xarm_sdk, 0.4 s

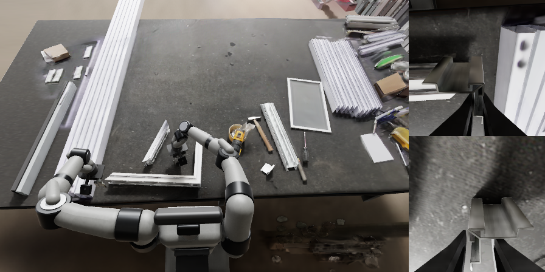R 445 80 43, -1 0 -100, -34 94 0, 27. L 285 464 146, 1 12 -99, 5 99 12, 9. Camera -131 -32 1194, 52 -3 -85, -4 -100 1
right.set_servo_cartesian([445.4, 79.6, 43.0, 179.8, -0.6, -160.2])
right.set_gripper_position(257)
left.set_servo_cartesian([284.8, 464.2, 145.7, 173.3, 0.4, 177.2])
left.set_gripper_position(88)

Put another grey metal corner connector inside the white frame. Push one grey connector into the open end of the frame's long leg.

right.set_servo_cartesian([445.8, 78.4, 59.7, 180.3, -0.4, -160.0])
right.set_gripper_position(267)
left.set_gripper_position(0)
